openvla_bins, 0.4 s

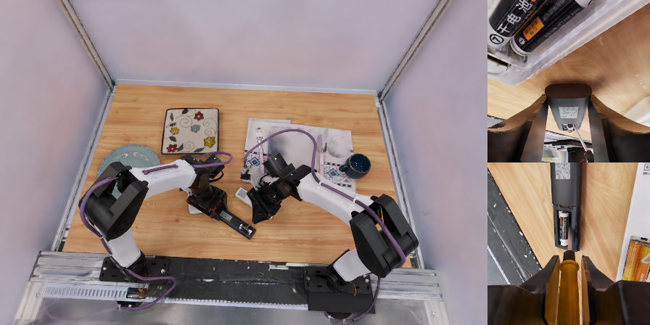R 40 170 896, -63 48 62, 47 -40 79, 17. L -81 165 957, 15 56 82, 56 -73 40, 39. Camera 937, 1 -47 -88

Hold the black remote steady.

134 119 120 128 128 128 0 128 129 128 126 128 130 67
